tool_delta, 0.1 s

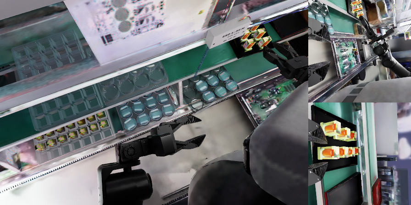R 478 624 439, -28 35 89, 95 0 30, 40. L 150 569 92, 90 33 29, 25 17 -95, 42. Camera 852, 0 95 30, 100 0 0

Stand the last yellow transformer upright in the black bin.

R506499487500500500501 L500500500500500500501
